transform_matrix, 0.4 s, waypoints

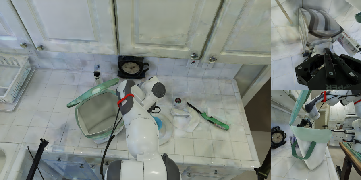R 745 160 168, 49 41 -77, -22 91 35, 2. Camera 62 32 1136, 57 10 -81, 18 -98 0
matrix: -0.843 -0.217 0.492 0.745 0.003 0.913 0.408 0.160 -0.537 0.346 -0.769 0.168; gripper: 0.002

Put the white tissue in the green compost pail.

matrix: -0.886 -0.009 0.464 0.672 0.206 0.888 0.410 0.162 -0.416 0.459 -0.785 0.241; gripper: 0.000
